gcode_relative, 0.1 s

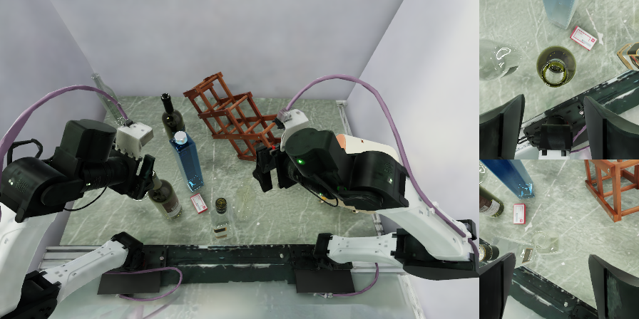R 155 -99 361, 68 45 -57, 49 -87 -10, 74. L 147 221 311, 57 -31 -76, -47 -88 0, 60. Camera -126 -3 854, 52 -4 -85, -1 -100 4

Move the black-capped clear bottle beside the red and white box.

T1 G91 G1 X-9.3 Y10.0 Z-5.0 A-1.3 B0.9 C1.7 S73.3
T2 G91 G1 X4.2 Y-0.8 Z4.8 A-0.8 B1.2 C1.7 S60.1
